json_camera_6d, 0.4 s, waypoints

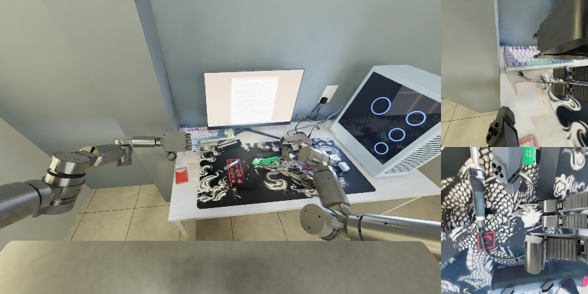R 392 44 875, 2 81 59, -44 54 -72, 58, tips -59 -58 142, -74 -124 140, -51 -144 139, -6 -90 64. L -203 17 824, -23 34 91, 82 -43 37, 94, tips -60 62 142, -80 166 130, -58 193 128, -11 105 32. Base. Camera 686, 1 -69 -72
{"right": {"position": [0.392, 0.044, 0.875], "rotation": [0.900, 0.243, -0.363, -0.436, 0.536, -0.723], "gripper": 0.058, "thumb": [-0.059, -0.058, 0.142], "index": [-0.074, -0.124, 0.140], "middle": [-0.051, -0.144, 0.139], "ring": [-0.006, -0.090, 0.064]}, "left": {"position": [-0.203, 0.017, 0.824], "rotation": [-0.521, -0.834, 0.184, 0.822, -0.432, 0.371], "gripper": 0.094, "thumb": [-0.060, 0.062, 0.142], "index": [-0.080, 0.166, 0.130], "middle": [-0.058, 0.193, 0.128], "ring": [-0.011, 0.105, 0.032]}, "base": [0.000, 0.000, 0.000]}

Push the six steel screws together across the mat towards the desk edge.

{"right": {"position": [0.394, 0.048, 0.870], "rotation": [0.901, 0.245, -0.358, -0.434, 0.528, -0.730], "gripper": 0.061, "thumb": [-0.059, -0.058, 0.142], "index": [-0.074, -0.124, 0.141], "middle": [-0.051, -0.145, 0.140], "ring": [-0.006, -0.090, 0.064]}, "left": {"position": [-0.203, 0.017, 0.825], "rotation": [-0.521, -0.834, 0.182, 0.822, -0.433, 0.370], "gripper": 0.095, "thumb": [-0.060, 0.063, 0.141], "index": [-0.079, 0.166, 0.130], "middle": [-0.058, 0.193, 0.128], "ring": [-0.011, 0.105, 0.032]}, "base": [0.000, 0.000, 0.001]}
